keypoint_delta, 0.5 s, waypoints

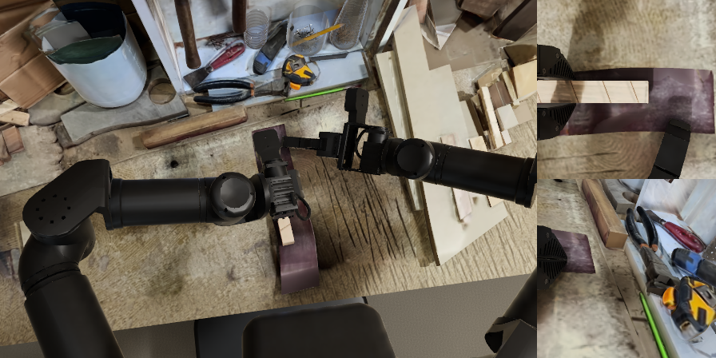R 44 977 359, -71 63 30, 69 71 14, 0. L 25 962 211, -1 100 5, 98 0 20, 26. Camera 993, 0 96 26, 100 0 0

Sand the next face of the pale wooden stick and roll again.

R501502498499500499506506501 L495505529474500497526500507
